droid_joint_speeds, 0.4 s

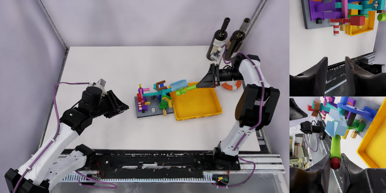R joints -13 106 86 -78 -70 -34, 317 -219 212, 15 93 -33, 37 -37 -85, 18. L joints -29 47 43 -34 10 -53, 201 128 206, 59 -53 -61, 8 -71 70, 26. Camera -170 12 970, 49 3 -87, 1 -100 -3

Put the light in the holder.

[0.00, -0.01, -0.02, 0.01, 0.00, 0.01, 1.00, 0.00, 0.00, 0.00, 0.00, 0.00, 0.00, 0.68]
